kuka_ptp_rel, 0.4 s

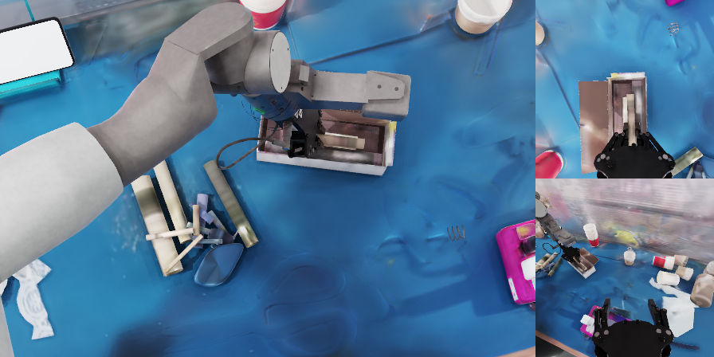R joints -53 30 79 -127 33 42 66, 265 -438 262, 76 32 -57, 38 -93 -1, 70. L joints -80 10 101 -68 -30 31 -57, 429 -77 44, -11 -33 -94, -96 30 1, 12. Camera 164 36 973, 23 -4 -97, -18 -98 0

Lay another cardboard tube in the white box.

L: PTP_REL {A1 0.05, A2 0.02, A3 0.05, A4 -0.08, A5 -0.07, A6 0.08, A7 0.15}
L: GRIP(24.3)
